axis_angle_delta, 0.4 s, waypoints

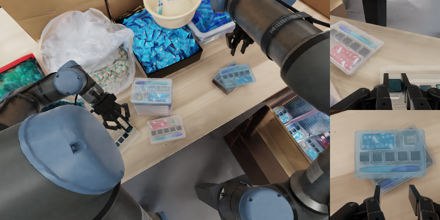R 548 -461 132, -28 3 -96, 10 99 0, 40. L 401 83 46, -69 -40 -61, -50 87 0, 19. Camera 165 0 760, 34 -11 -93, -33 -95 0

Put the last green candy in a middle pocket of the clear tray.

right position: 0.0 0.0 0.0; gripper: 4.0
left position: -0.1 -0.1 -0.4; rotation: -0.17 -0.35 -0.92 0.2; gripper: 0.9
